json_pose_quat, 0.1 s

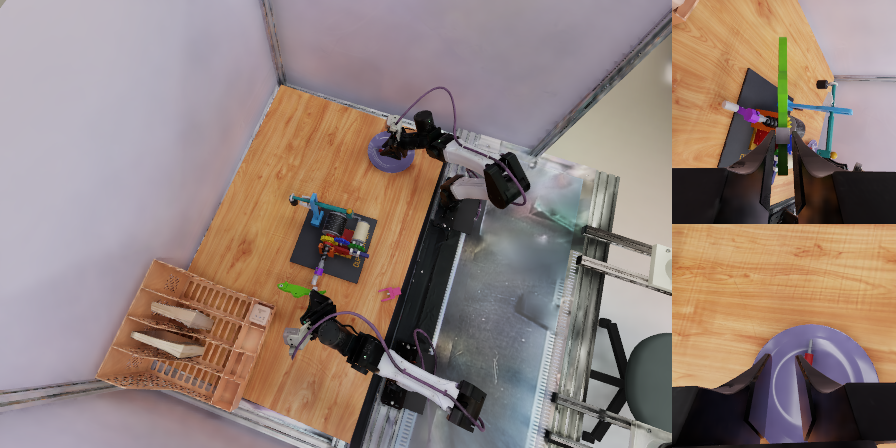R 282 -386 92, 87 13 -47, 12 -99 -5, 26. L 322 194 222, 82 -33 -47, 27 -50 82, 13. Camera 214 303 1349, 10 -28 -95, -94 -34 0
{"right": {"position": [0.282, -0.386, 0.092], "rotation": [0.052, -0.856, -0.041, -0.512], "gripper": 0.026}, "left": {"position": [0.322, 0.194, 0.222], "rotation": [0.365, 0.786, 0.338, 0.365], "gripper": 0.013}}

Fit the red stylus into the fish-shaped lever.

{"right": {"position": [0.271, -0.403, 0.079], "rotation": [0.015, -0.861, -0.019, -0.508], "gripper": 0.027}, "left": {"gripper": 0.000}}
